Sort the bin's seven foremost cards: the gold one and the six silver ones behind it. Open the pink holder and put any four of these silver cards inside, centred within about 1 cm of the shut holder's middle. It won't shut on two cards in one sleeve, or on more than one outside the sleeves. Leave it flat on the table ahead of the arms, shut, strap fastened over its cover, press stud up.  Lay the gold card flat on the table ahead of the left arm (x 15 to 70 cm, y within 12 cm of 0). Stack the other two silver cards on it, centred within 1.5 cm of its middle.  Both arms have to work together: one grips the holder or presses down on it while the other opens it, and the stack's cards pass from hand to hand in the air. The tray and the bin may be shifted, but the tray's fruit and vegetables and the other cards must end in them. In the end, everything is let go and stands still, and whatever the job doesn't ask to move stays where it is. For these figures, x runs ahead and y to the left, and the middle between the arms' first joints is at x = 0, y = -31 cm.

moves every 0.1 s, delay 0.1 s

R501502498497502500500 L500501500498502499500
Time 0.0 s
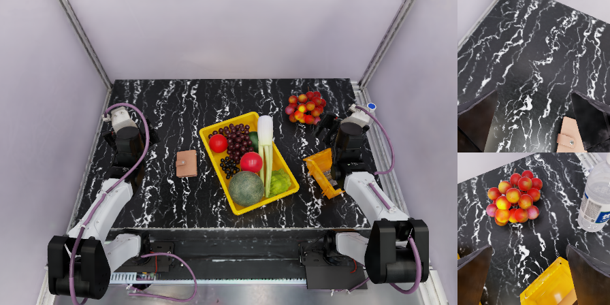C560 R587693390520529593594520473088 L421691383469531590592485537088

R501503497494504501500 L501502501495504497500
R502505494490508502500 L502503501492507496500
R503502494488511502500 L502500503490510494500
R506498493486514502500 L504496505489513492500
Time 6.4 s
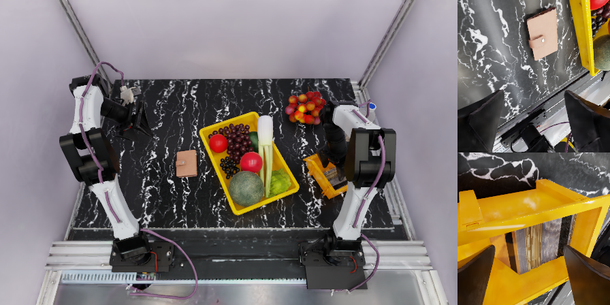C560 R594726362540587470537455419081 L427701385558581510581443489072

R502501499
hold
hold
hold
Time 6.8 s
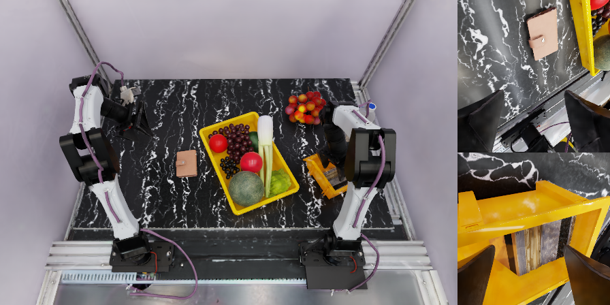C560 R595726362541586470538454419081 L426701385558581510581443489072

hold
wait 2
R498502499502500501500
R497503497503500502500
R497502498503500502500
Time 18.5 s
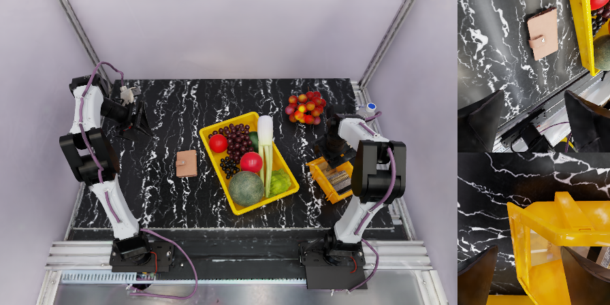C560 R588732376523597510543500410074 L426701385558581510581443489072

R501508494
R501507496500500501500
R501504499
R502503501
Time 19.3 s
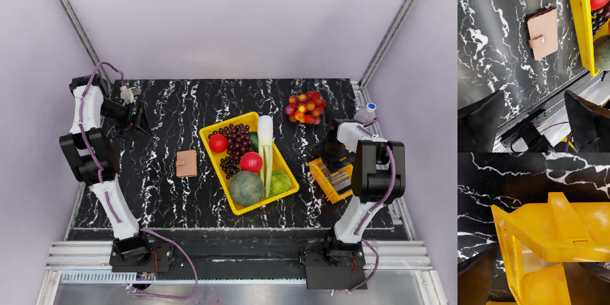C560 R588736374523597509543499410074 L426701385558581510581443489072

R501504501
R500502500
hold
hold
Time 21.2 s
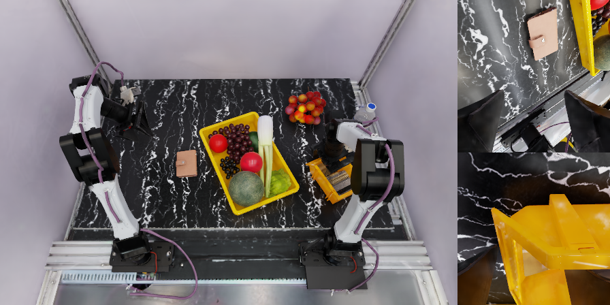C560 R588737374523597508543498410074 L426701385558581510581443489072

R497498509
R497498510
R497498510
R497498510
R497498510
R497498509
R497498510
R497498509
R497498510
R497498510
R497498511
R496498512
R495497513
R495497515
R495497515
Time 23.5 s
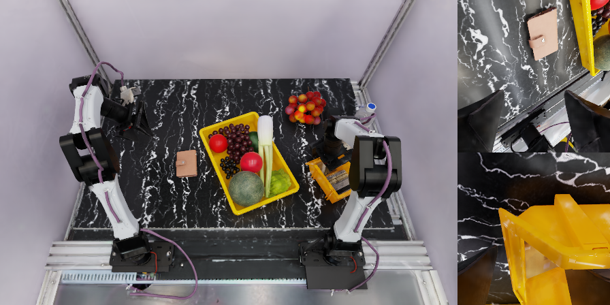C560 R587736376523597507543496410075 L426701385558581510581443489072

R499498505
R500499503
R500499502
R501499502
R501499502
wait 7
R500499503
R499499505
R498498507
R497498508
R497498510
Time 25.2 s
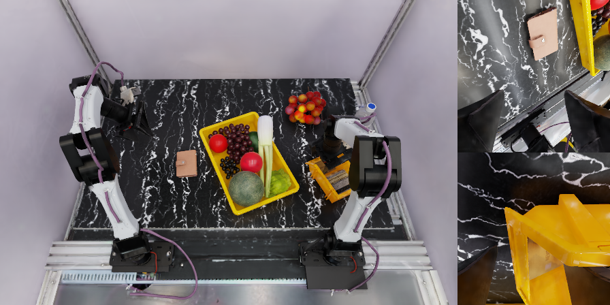C560 R587736378523597509542498409075 L426701385558581510581443489072

R496499508
R497500505
R497501502497499500500
R497502501496499500500
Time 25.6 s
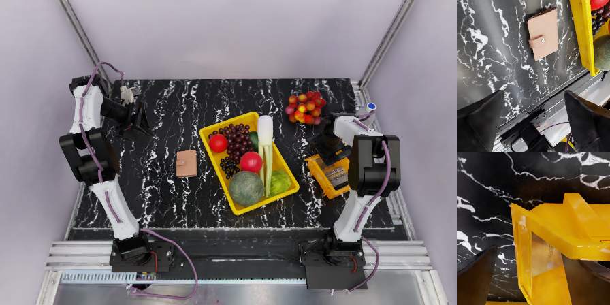C560 R586735382522597513542502409075 L426701385558581510581443489072

R497502499495499500500
R497502496495499499500
R498503493495499499500
R499503491494499499500
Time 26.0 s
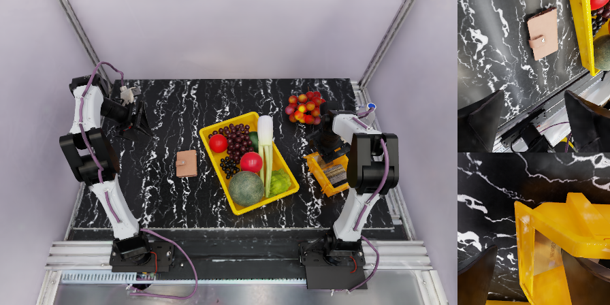C560 R585735385522597514542504409075 L426701385558581510581443489072

R500503490494499499500
R500503490494499499500
R500503490494499499500
R500503490494499499500
R500503490495499499500
R500503490495499499500
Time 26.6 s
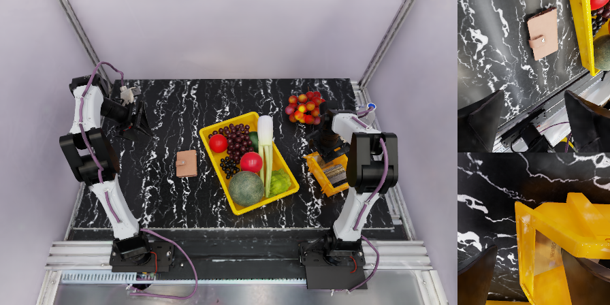C560 R585735385522597513542502409075 L426701385558581510581443489072

R500502491496499500500
R500503491496500500500
R500503491496500500500
R501502492496500500500
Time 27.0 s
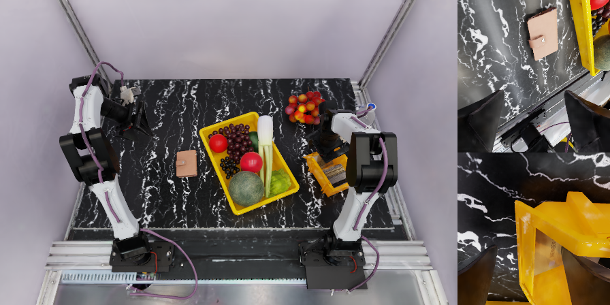C560 R585735384522597512543502410075 L426701385558581510581443489072

R501502493497500500500
R501500495
R501499498
R501499499
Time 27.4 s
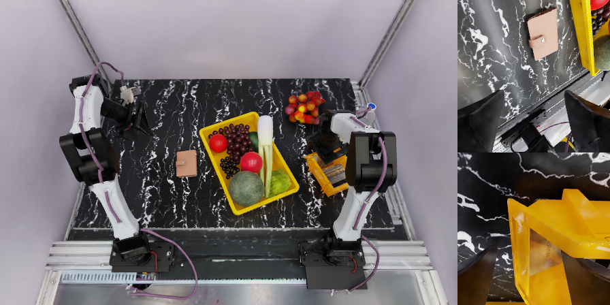C560 R584736383522597509543499410075 L426701385558581510581443489072

R501499499
R501499499
R501499500
hold
R501499499
R501499499
R501499499
hold
R501496499500501500500
R501493500500503500500
R503490498500503500500
R505486498501503500500
R507482498502503500508
R510479498503502500508
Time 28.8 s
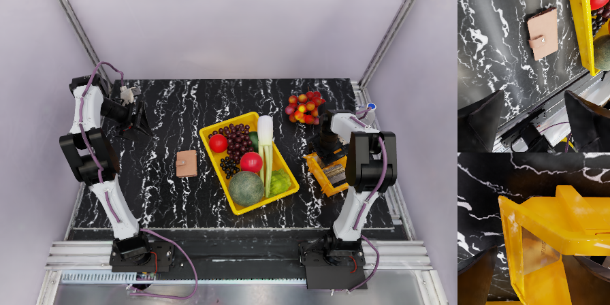C560 R584736381522597507542497409076 L426701385558581510581443489072

R510480500504502500506
R508485502503502500500
R504490502
R503493502
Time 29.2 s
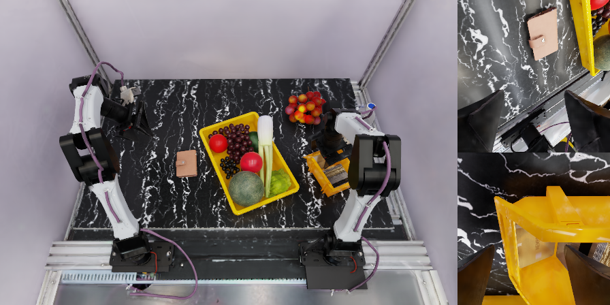C560 R586732380522597508540498408082 L426701385558581510581443489072

R502493503
R503493504
R502493504
R502493504
R502494503
R502494503
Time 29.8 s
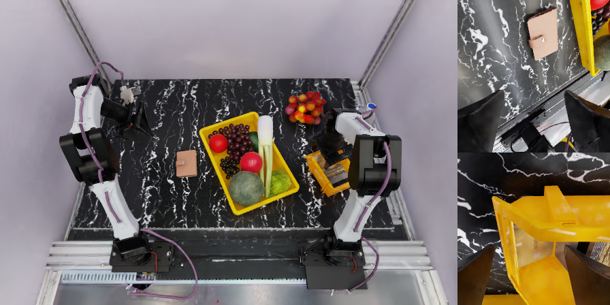C560 R587732380522597507539498408082 L426701385558581510581443489072

R501496504
R500497504
R500499504
R500500502
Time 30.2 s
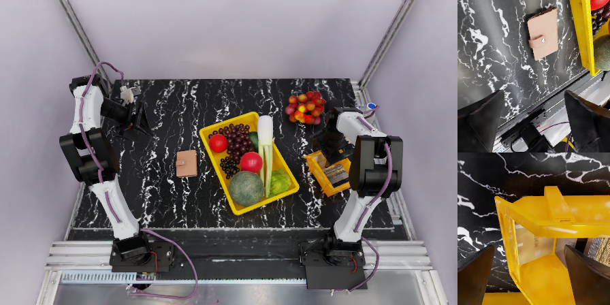C560 R587730380522597508539499408082 L426701385558581510581443489072

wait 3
R500505501
R500509501499499499500
R500512502499499499496
R500516502
R500518502
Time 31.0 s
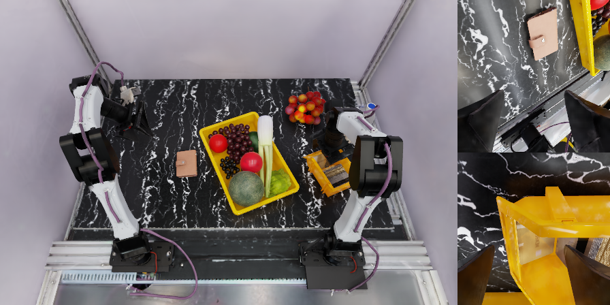C560 R587730381522597509539499408081 L426701385558581510581443489072

R500520500
R500521496497499499500
R501523493496499499500
R501525491495499499500
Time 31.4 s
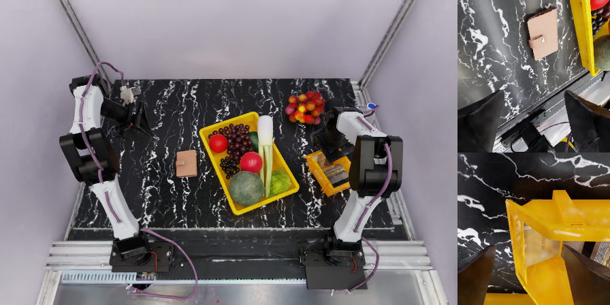C560 R587730383522597512539502408079 L426701385558581510581443489072

R501525490494499499500
R501525491495499499500
R501525491495499499500
R501525492495499499500
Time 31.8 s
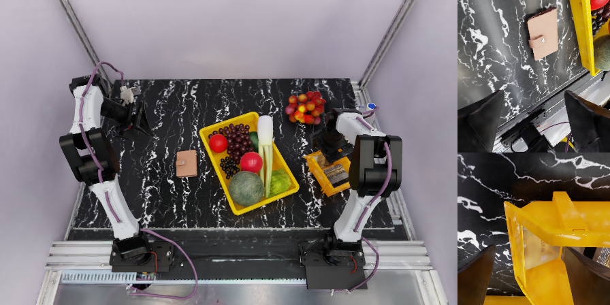C560 R587732383522597512540502408079 L426701385558581510581443489072

R501524492495499499500
R500523493495500499500
R500522492495500499500
R500521491495500499500
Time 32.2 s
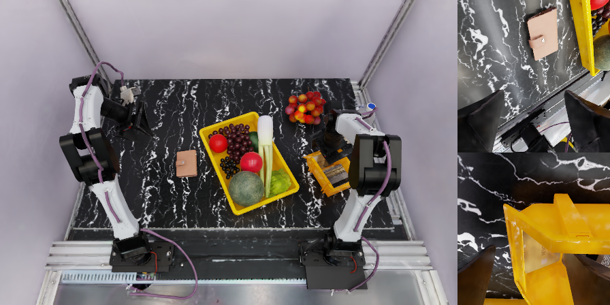C560 R587733383522597512540502408079 L426701385558581510581443489072

R500520491495500499500
R501520491495500499500
R500520491495500499500
R500518491495500499500
R501511495497500499500
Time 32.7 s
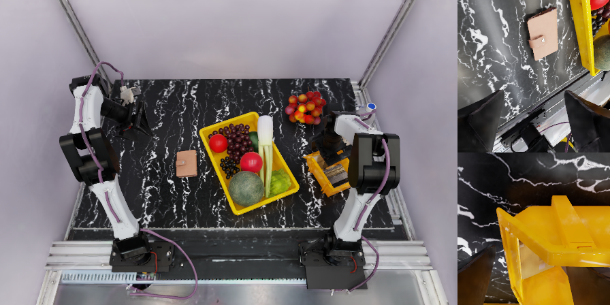C560 R587736382522597509540500408079 L426701385558581510581443489072

R502504497
R501504497
R501504497
R501504497
R502504497
R501504497
R501504497
R501504497
R501504497
R502504497
R501503498
R501503499
R500503501
R500503502
R500503503
R500503504
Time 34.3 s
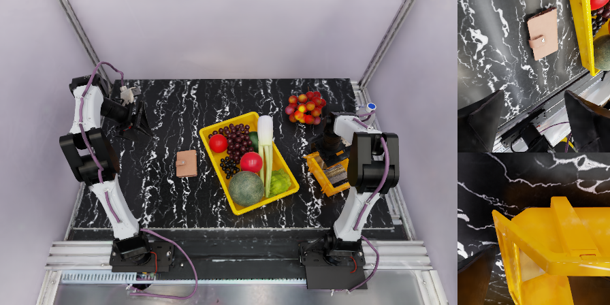C560 R587737381522597508540499408079 L426701385558581510581443489072

R499502505
R499502507
R499502506
R499502506
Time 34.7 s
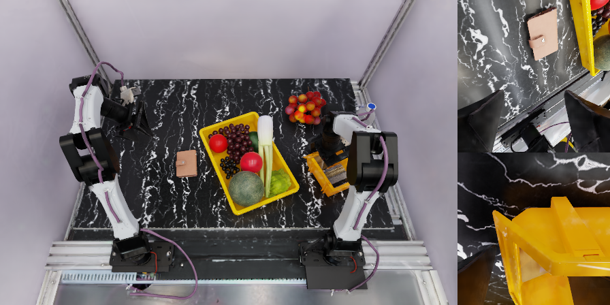C560 R587737381523597507540497408079 L426701385558581510581443489072

R499501506
R499501506
R499501506
R499501506
R499501506
R499501506
R499501506
R499501506
R499501506
R499501506
R499501506
R499501507
R499500507
R498500508
R498499508
R498498508
R498497508
R498495508
R498494507
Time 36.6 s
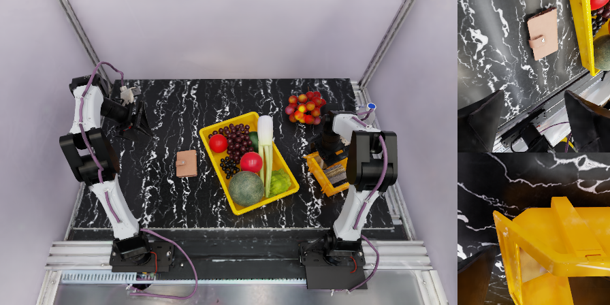C560 R587737381523597506540496409079 L426701385558581510581443489072

R498492507503500501500
R498491507503500501500
R498490507503501501500
R498488506503501501500
R498488506503501501500
R498488506503500501500
R498488506503500501500
R498488506503500501500
R498488506503501501500
R498488506503501501500
R498489506503501501500
R498489507504500501500
R498489508504500501500
R498490507504500501500
R498491506503500501500
R498493503
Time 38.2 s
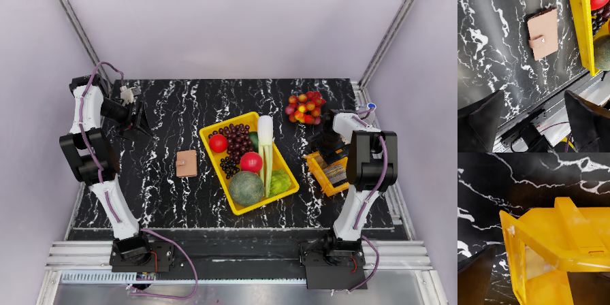C560 R587736383523597508540498408079 L426701385558581510581443489072

R498496502
R498498500
hold
hold
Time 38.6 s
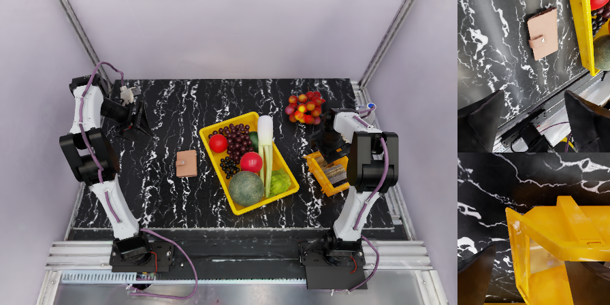C560 R587734383523597509540499408079 L426701385558581510581443489072

hold
hold
hold
hold
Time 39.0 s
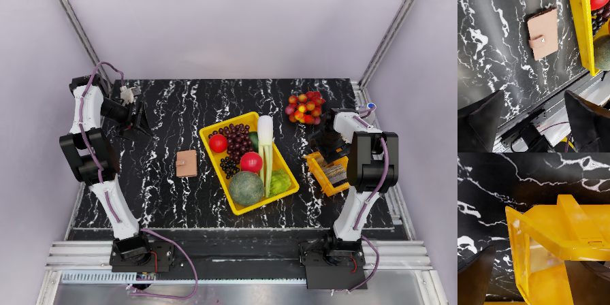C560 R587734383522597509540499408079 L426701385558581510581443489072

hold
R501501498
R501502496
R502503494
R502505492
R502509490
R502513490
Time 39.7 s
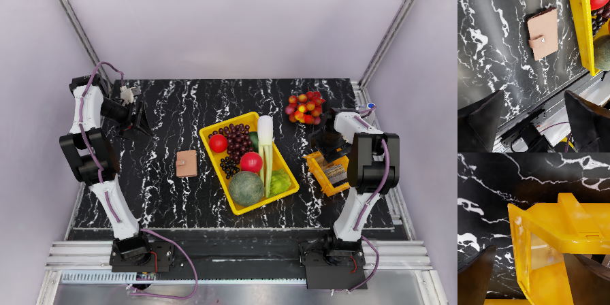C560 R586733383522597510540501408079 L426701385558581510581443489072

R502515492
R502515494
R502513495
R502513495
